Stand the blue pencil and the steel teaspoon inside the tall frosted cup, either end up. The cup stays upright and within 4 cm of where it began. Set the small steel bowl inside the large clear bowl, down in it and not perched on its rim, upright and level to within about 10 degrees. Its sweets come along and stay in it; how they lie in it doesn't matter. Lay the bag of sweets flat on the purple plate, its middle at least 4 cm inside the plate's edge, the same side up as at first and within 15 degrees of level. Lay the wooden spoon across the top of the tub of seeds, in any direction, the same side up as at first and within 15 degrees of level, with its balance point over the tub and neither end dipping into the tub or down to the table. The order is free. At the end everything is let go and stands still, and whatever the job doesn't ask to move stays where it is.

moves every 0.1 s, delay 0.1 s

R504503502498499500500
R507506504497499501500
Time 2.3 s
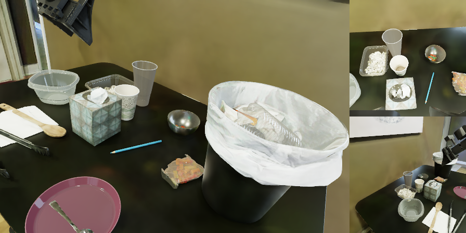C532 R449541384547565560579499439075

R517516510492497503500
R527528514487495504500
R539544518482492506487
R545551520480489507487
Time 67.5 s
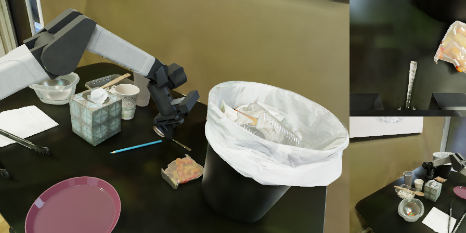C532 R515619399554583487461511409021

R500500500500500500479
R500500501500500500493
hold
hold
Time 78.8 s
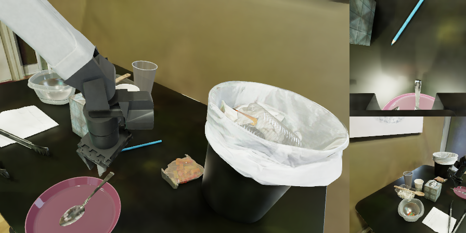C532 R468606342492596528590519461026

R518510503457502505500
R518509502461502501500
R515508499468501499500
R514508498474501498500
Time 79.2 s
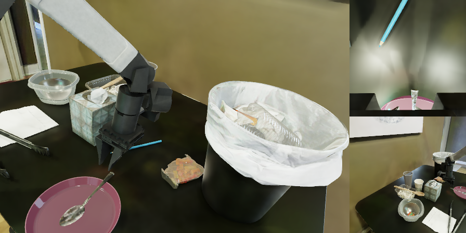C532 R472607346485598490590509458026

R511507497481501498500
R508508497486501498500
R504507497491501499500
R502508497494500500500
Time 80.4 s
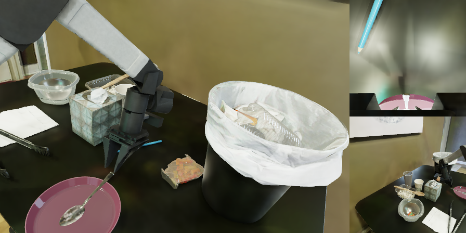C532 R475609345487595472590499457026

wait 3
R500503499
R499506498
R497511496
R494515494499500500500
R490518491
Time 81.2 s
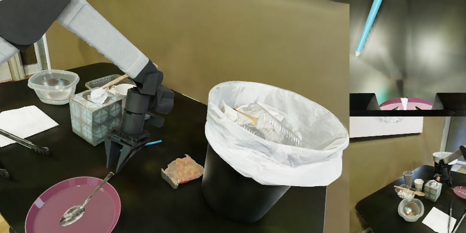C532 R476611346490596474590497457026

R488517489498500503500
R490514490498500503500
R491510491498500503500
R492507492
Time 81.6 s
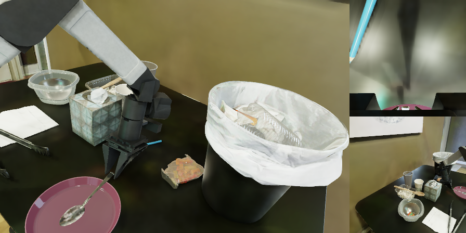C532 R475615345490596473590497457026

R493505493
R493504493
R493504493
R493504494
R493504494
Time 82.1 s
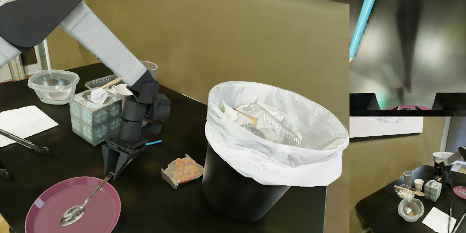C532 R474615345490596473590498457026

R495502495
R497501497
R499500498
hold
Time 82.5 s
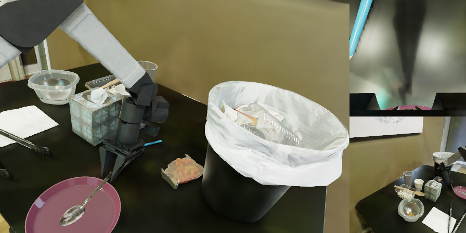C532 R473616344488595472590499457026

hold
R500500499501500500475
R500500499501500500475
R500499500501500500490
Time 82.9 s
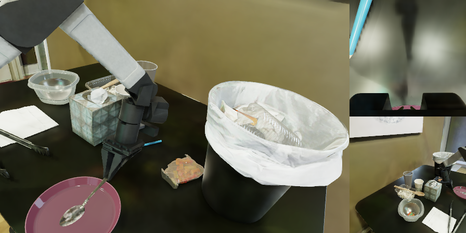C532 R473616343488595471590499457008

R501499500501500500493
R501499500501500499493
R501499501501500499493
hold
R501499501
R501499501
R501499501
R501498501
R501498501
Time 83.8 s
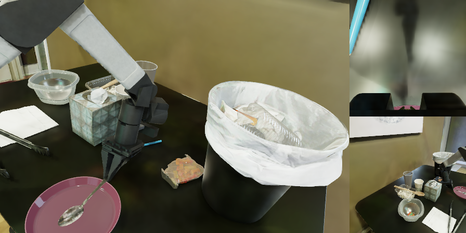C532 R473616343488595471590499457008

R501498501
R501498501
R501493502
R500488502
R500478502
R501468503
R503460507502500498493
R507458511503500495493
R511457521506499492493
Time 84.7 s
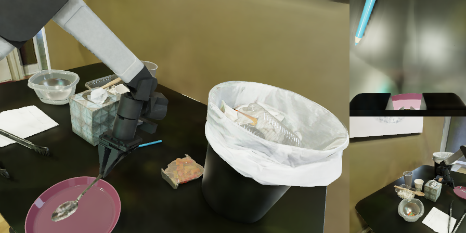C532 R471609342485595471590501457008

R511456528508498489493
R511450542512497486493
R510445553516497484493
R509440565520496482493
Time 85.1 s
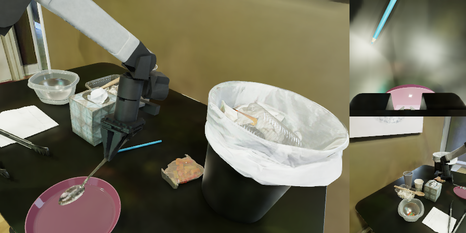C532 R474598350496598479592495460008

R508437571523497481493
R507436574525497481493
R506437576527497482493
R505437577528497483493
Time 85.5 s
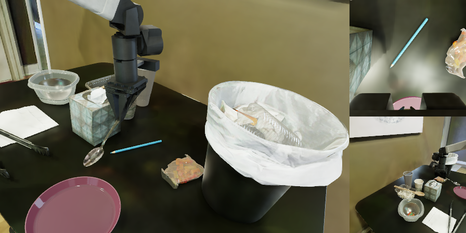C532 R477582372515599503592487464008

R503436576528497485493
R501435576528497487493
R499434576529497488493
R498434576530496489493
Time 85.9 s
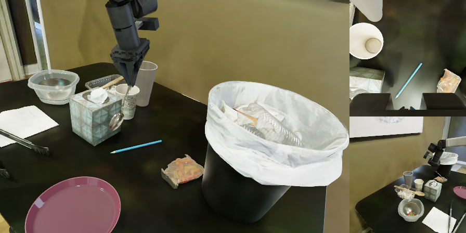C532 R480566396530590531591482464008

R496435575529495490493
R495438574529495492493
R495443575528494493493
R494457572525494497493
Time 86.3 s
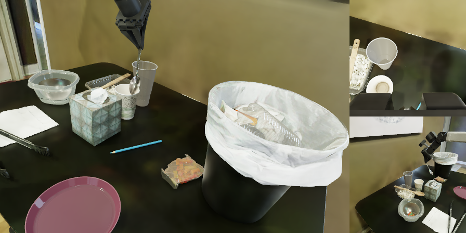C532 R482544419540569560591480463008

R493471569522494500493
R493484563520494502493
R492488559519494503493
R491492551516494504493
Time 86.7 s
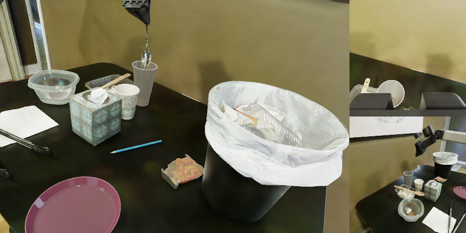C532 R483535440539550577592484464008

R491495547514494504493
R491501539511495504493
R491505533508496505493
R490508524505497505493
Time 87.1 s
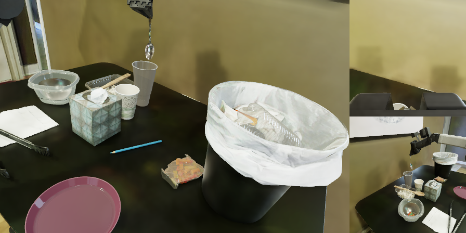C532 R483534451535540585594490467008

R491506519504498504493
R491504514502498503493
R491506511500498503493
R491507510500498503493
